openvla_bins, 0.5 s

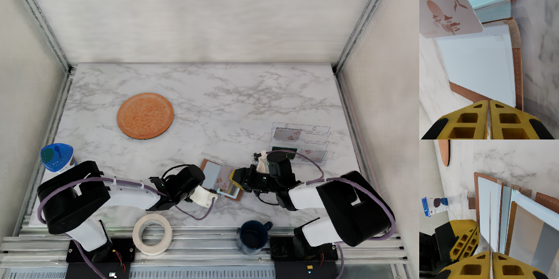R 73 128 974, -83 -3 56, 44 58 68, 0. L -39 134 996, 35 -12 93, -43 86 27, 0. Camera 944, 1 -51 -86

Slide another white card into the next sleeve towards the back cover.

128 129 128 129 127 126 0 128 128 128 128 128 128 0
